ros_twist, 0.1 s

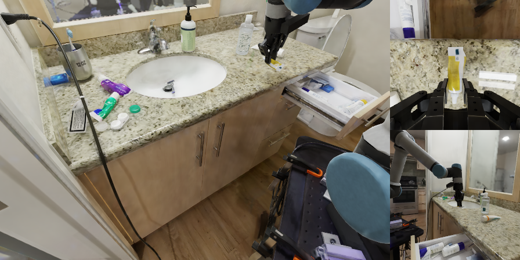R 571 120 71, 14 -20 -97, -53 81 -24, 21. Camera -130 425 377, 70 -3 -71, -1 -100 3

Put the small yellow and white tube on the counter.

twist: {linear: {x: 0.002, y: 0.055, z: -0.075}, angular: {x: 0.00, y: 0.00, z: 0.00}}
gripper: {position: 0.000}
